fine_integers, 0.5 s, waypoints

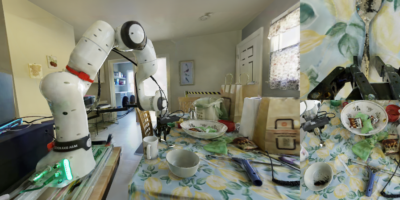R 403 330 13, -1 -1 -100, -93 -36 1, 37. Camera 292 -484 377, 5 99 -9, 100 -5 -5
40258,32990,1329,25820,-17617,-2,3701

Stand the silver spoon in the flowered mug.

40372,33196,1331,25903,-17672,4,3338
